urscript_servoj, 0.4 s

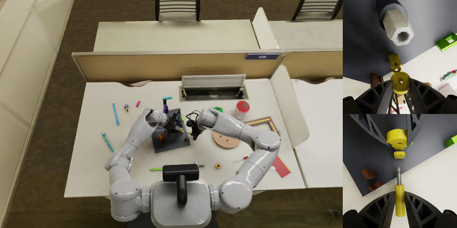R joints -4 -42 -18 -97 51 49 32, 425 -128 43, 8 25 -96, 95 -31 0, 12. L joints 48 -71 -47 -81 -165 -12 77, 448 -50 66, 1 -64 -77, 92 -30 26, 29. Camera -106 45 1272, 48 -3 -87, -4 -100 1
servoj([-0.0673, -0.7329, -0.3133, -1.6907, 0.8956, 0.8550, 0.5672]) # right
rq_move(220) # right
servoj([0.8435, -1.2344, -0.8274, -1.4201, -2.8712, -0.2136, 1.3415]) # left
rq_move(172) # left

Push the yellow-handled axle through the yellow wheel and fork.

rq_move(255) # right
servoj([0.8659, -1.2546, -0.8413, -1.3909, -2.8476, -0.1829, 1.3361]) # left
rq_move(255) # left
